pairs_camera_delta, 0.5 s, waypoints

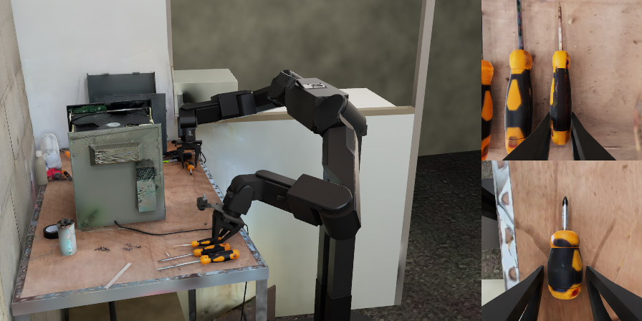R -196 18 2194, 6 99 -9, -99 5 -13, 44. L -68 225 1615, -44 88 18, -28 -33 90, 20. Base. Camera 783, 0 -94 -34

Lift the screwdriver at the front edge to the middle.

R: position x=+1 y=+0 z=-2 rotation rx=-0.1 ry=-0.3 rz=+0.0 grip=-44 | L: position x=-1 y=+2 z=+2 rotation rx=+0.2 ry=+0.1 rz=-0.2 grip=+15 | base forward=+0 left=+0 turn_left=+0.0
